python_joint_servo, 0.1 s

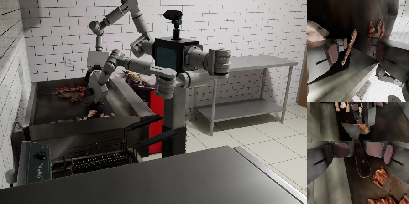R joints 60 92 68 98 -121 -58 67, 492 -280 458, 36 47 -80, 84 -54 6, 0. L joints 0 99 -13 -44 -113 61 -47, 586 -190 412, -1 -75 -66, -1 -66 75, 81. Torso joints 338. Base. Camera 1293 1547 1069, -54 -77 -34, -82 58 0
right.servo_j([1.054, 1.604, 1.178, 1.716, -2.111, -1.010, 1.168])
right.gripper.move(0.000)
left.servo_j([0.005, 1.720, -0.227, -0.772, -1.971, 1.073, -0.820])
left.gripper.move(0.081)
torso.move(0.338)
base.move(0.000, 0.000, 0.000)

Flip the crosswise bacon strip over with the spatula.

right.servo_j([1.041, 1.614, 1.189, 1.694, -2.105, -1.010, 1.187])
left.servo_j([0.006, 1.710, -0.222, -0.788, -1.964, 1.062, -0.840])
left.gripper.move(0.080)
